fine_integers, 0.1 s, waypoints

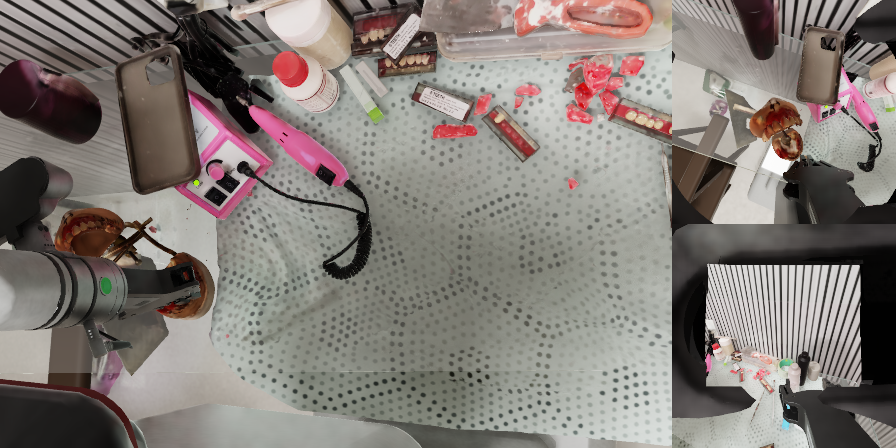R 241 -426 234, 76 29 -58, 37 -93 1, 66. L 153 184 62, 0 0 -100, 41 -91 0, 6. Camera 158 -200 727, 9 32 -94, 4 -95 -32
24100,-42604,23380,-26075,-5082,-13520,6560,15325,18375,6173,30706,6540,16,627

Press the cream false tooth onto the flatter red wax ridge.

24100,-42604,23380,-26075,-5082,-13520,6560,15057,18131,6135,30753,6303,26,364
